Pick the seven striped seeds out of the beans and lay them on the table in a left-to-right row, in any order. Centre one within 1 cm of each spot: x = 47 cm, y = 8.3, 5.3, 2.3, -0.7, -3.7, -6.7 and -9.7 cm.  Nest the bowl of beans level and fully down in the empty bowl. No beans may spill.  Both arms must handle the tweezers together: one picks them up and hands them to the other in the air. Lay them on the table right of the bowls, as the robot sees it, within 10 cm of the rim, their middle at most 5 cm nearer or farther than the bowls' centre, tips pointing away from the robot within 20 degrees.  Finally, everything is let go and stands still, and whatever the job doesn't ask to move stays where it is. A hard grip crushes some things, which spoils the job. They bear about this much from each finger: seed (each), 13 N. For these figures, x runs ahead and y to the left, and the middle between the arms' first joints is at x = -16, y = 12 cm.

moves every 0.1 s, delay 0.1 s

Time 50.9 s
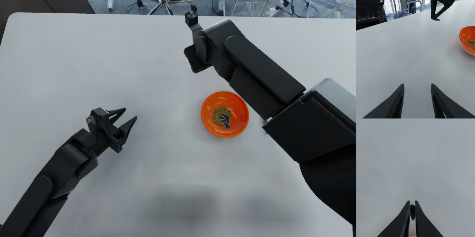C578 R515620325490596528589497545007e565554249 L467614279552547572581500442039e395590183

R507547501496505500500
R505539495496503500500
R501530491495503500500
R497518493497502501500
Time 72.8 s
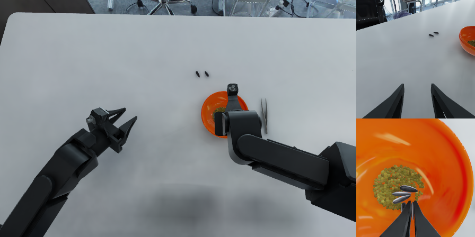C578 R542634276514597520599486501005e595565235 L467614279552547572581500442039e395590183

hold
hold
R499501499500500500506
R500501499500500500506
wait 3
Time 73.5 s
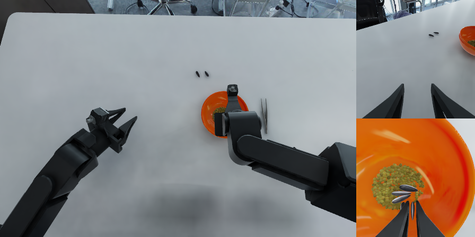C578 R542634276514597520599486501010e595565235 L467614279552547572581500442039e395590183

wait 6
R500497502
R500493503
R499488502
R498483501
R494472500
R492466496
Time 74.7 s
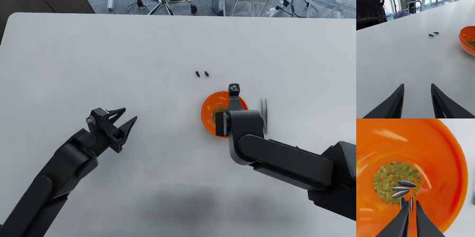C578 R542629275514597517599486499010e595563236 L467614279552547572581500442039e395590183

R493476497502497500500
R495489500502497500500
hold
hold
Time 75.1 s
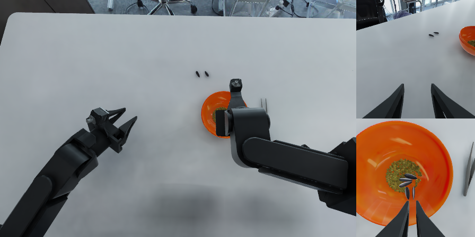C578 R540623275514597519599486501010e595558238 L467614279552547572581500442039e395590183

hold
hold
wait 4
R501509500
R502516500
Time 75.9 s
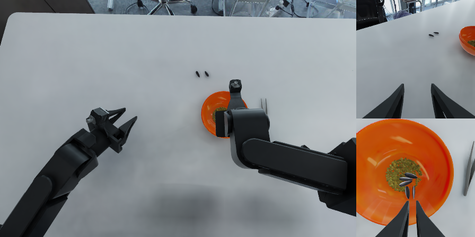C578 R540623274514597520599486502010e595559238 L467614279552547572581500442039e395590183

R503517500
R504518500
R503512505
R502510505
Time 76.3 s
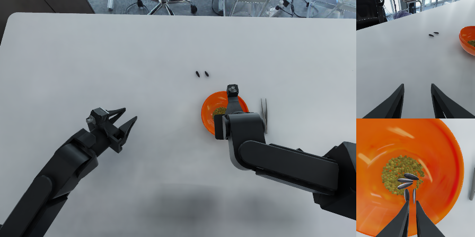C578 R541629274514597520599485503010e595562237 L467614279552547572581500442039e395590183

R500510503
R500508502
R500508502
R500508503
